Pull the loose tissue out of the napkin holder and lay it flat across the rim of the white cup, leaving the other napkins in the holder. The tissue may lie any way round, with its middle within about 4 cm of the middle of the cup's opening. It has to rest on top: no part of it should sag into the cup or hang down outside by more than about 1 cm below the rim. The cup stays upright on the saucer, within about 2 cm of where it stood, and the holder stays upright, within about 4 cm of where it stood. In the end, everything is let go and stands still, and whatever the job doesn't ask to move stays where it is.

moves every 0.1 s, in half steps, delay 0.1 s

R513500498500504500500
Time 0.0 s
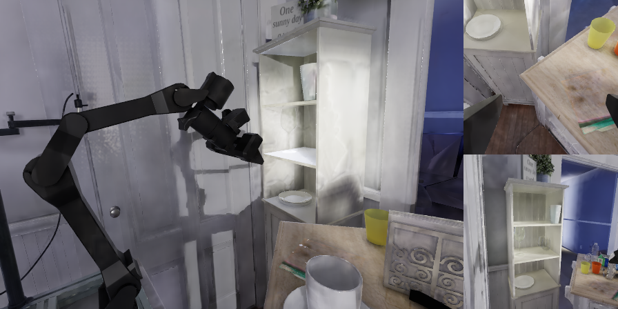C511 R512534398564564542554502416086

R545498492504518503500
R588500485510538502500
R627502473514554502500
R653510458518566500500
R667518441521572499500
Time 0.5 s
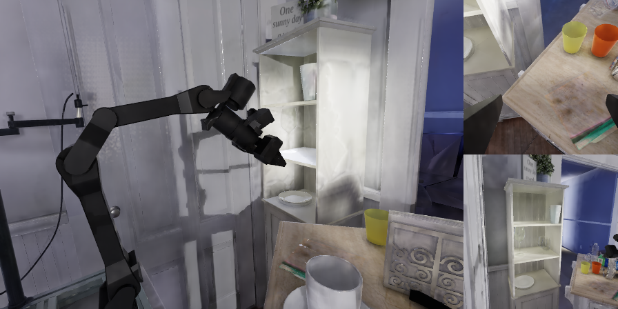C511 R531535394572564527529509405086

R670532428522576496500
R662540417523574493500
R644546412522570490500
R616546418519558489500
R585540431513546490500
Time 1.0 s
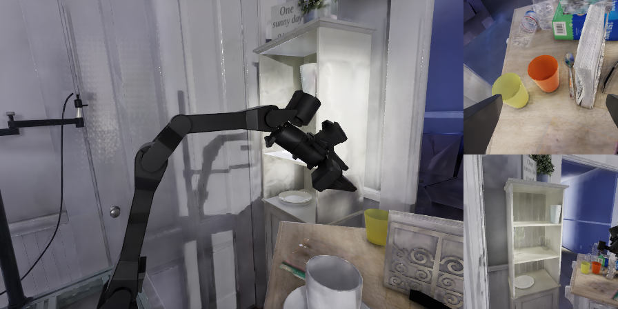C511 R571546375580559489468527409086

R550526456508528494500
R521506483505510496500
R504498498
hold
hold
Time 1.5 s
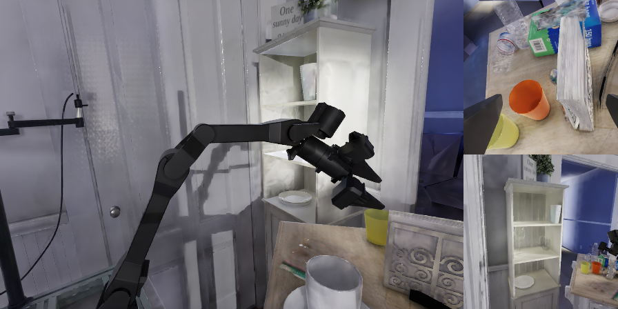C511 R580550367580556478455533417086

hold
hold
hold
R500512500502502504460
R498522501503504507460
R498528501504506509460
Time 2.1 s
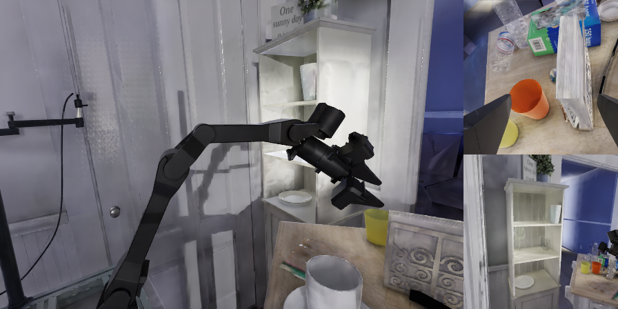C511 R580551367580556478454532417071

R499518503504504505475
R501516502504504505500
R500520500503504507500
R500522500503504507500
R501512502
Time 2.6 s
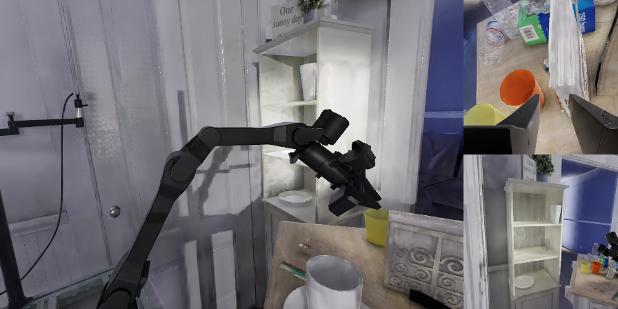C511 R580557368574563477449532420023

R504510500504502505500
R504514498506504508500
R504514498506504508500
R505512497
R507508497
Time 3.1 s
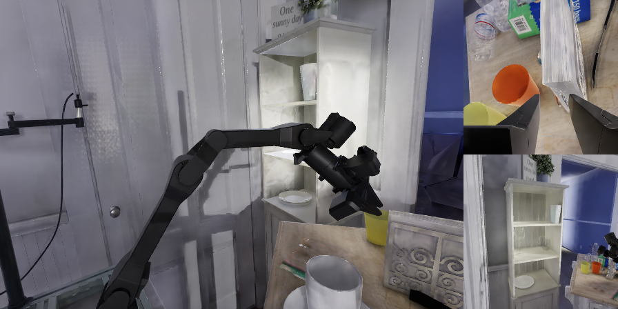C511 R580560367570567477444532423023

R506506495
R507504497
R509500496
R507500497
R507500497
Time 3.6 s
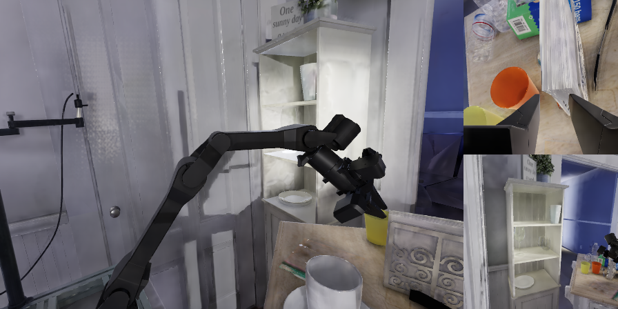C511 R582561366570568478444533424023

R506500495
R507500497
R506500495
R507500497
R506502495
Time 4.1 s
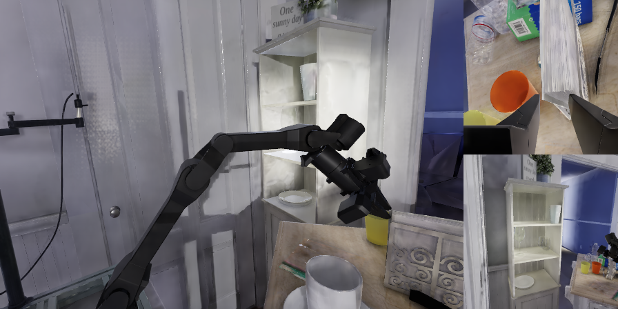C511 R584561365570568478444533424023

R501500497500500500488
R497500495500500500488
R496502495
R498500496500500500492
R500500500500500500487
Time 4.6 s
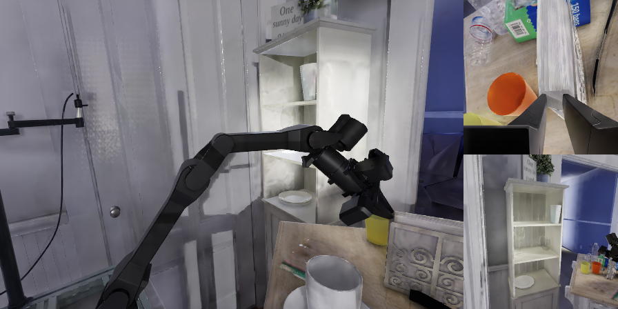C511 R584561364570568478444532424007

hold
hold
hold
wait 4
R495472494508502494500
R483404477528504480500
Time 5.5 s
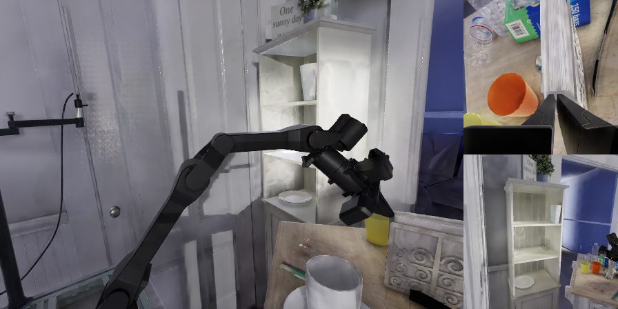C511 R584561363570568478444533424001

R458328458549504463500
R430282451560502454500
R415298461555496456500
R433364476535496472500
R469446495515498489500
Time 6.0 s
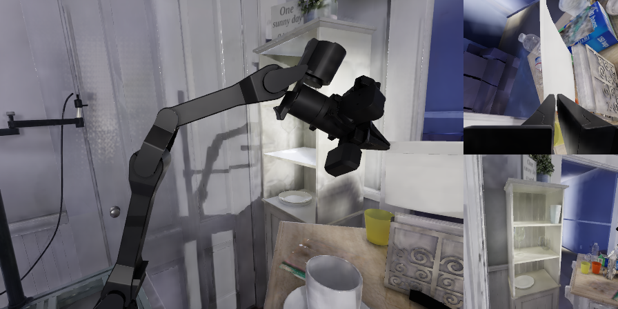C511 R571518354588547500460575447001

R494494501
R500506500
hold
hold
hold
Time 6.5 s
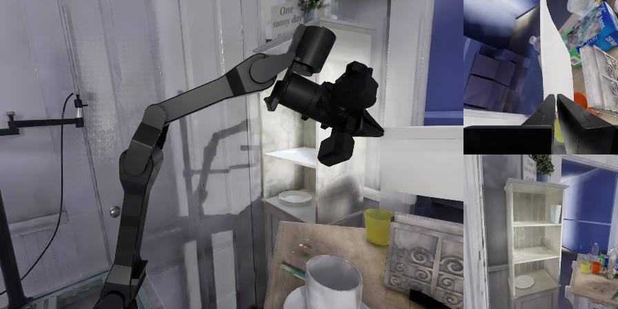C511 R569515354589545502462578450001

hold
hold
hold
hold
hold
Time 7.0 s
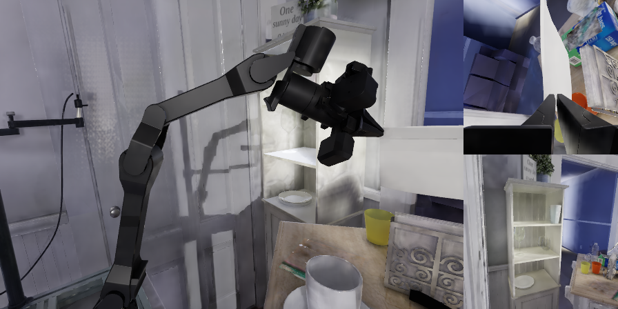C511 R569515354589545502462578450001

R497500499
R496504495502500499500
R490506494504502498500
R485510492505504497500
R481510489505504497500
R477512489505504496500
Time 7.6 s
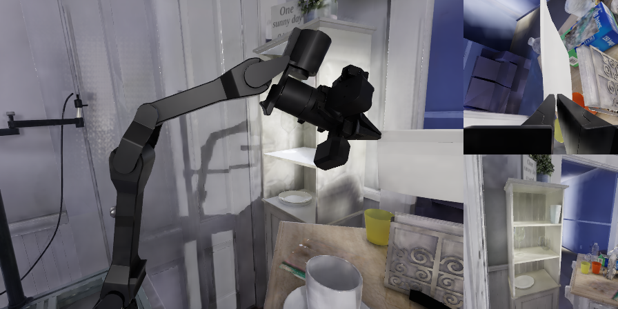C511 R566516352590544502462579452001

R473518486505506496500
R469524486505506496500
R466528485506506495500
R461532483506506495500
R457536483506506493500
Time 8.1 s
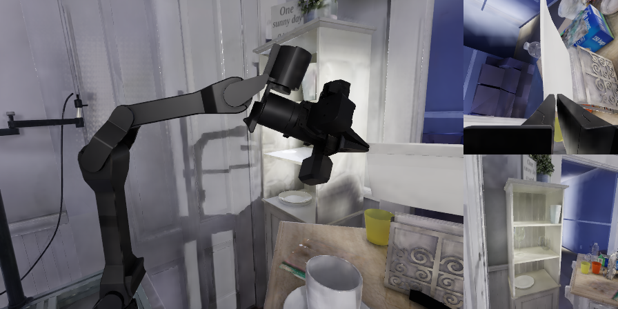C511 R559521348592540499463583458001

R455542484507506492500
R453548485508506494500
R449552486508506494500
R445556486507506492500
R443560487507508492500
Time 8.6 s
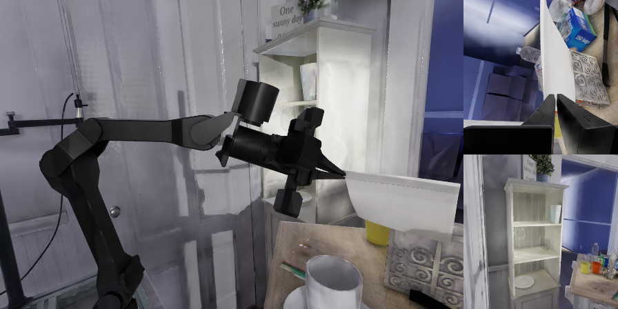C511 R546533344594535496466587465001

R444564489506506493500
R444566489506506495500
R446566488506506495500
R447566490508506494500
R447564492507506492500
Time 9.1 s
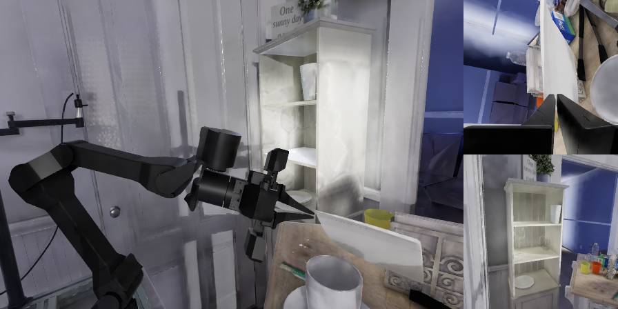C511 R532549341595530493469591472001

R451562494506504493500
R454558497504504494500
R461554496505504496500
R465550497505504496500
R470540497
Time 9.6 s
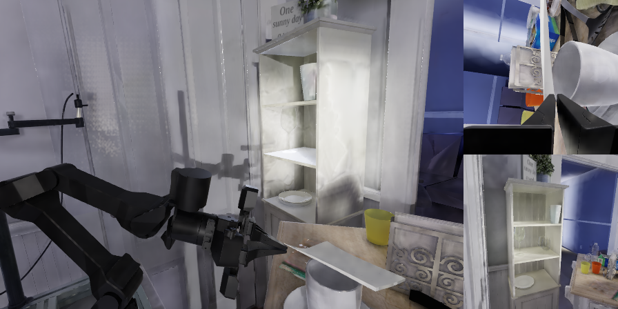C511 R522562340596526491473593477001

R475532499503502496500
R483522497
R490514498
R496504500
hold
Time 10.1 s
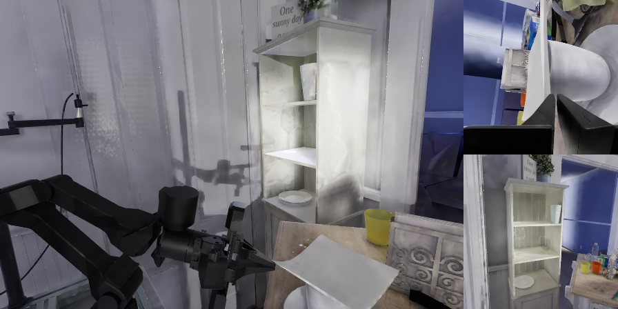C511 R516569339597523489475595480001

hold
hold
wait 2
R500500500500500500530
R500502500500500500530
R501500502500500500523
